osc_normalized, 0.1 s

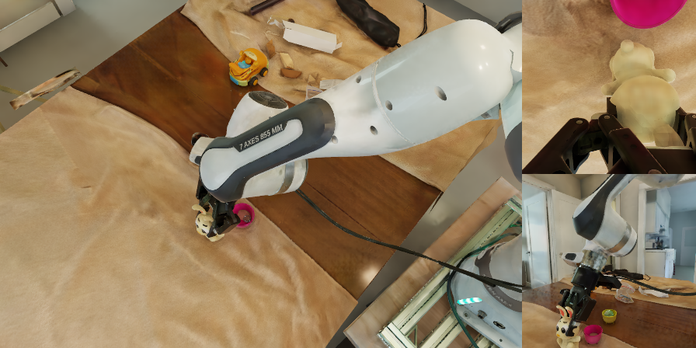R 496 392 84, 0 53 -85, -98 15 9, 49. Camera 186 478 896, 36 -28 -89, -65 -76 -2

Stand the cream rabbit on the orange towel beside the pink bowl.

[0.000, 0.000, 0.000, 0.000, 0.000, 0.000, 0.80]
